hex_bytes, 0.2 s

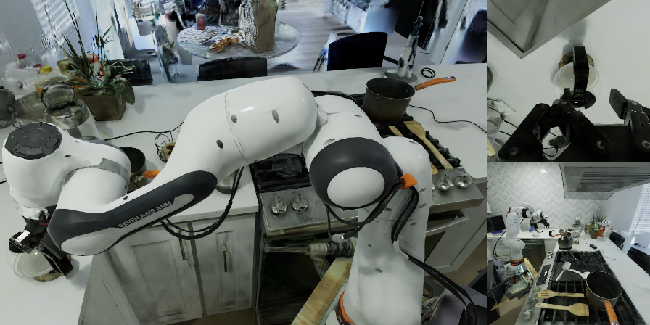R -429 571 418, -38 90 19, -44 0 -90, 56. Camera 769, 0 65 76, 100 0 0

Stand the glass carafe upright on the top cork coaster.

8018068008008008005DF
